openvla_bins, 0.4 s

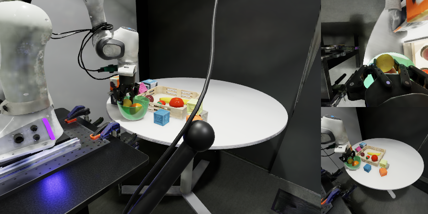R -165 -15 998, -11 88 46, 69 -27 68, 52. Camera 437, 0 -92 -39

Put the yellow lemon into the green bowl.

128 128 129 128 128 128 35
